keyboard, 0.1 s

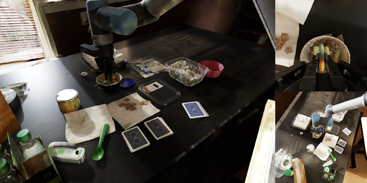R -138 395 670, 1 100 -1, -76 1 65, 10. Camera 473, -2 58 81, 100 3 0

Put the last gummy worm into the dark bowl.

> d13 r7 w6 e7 z11
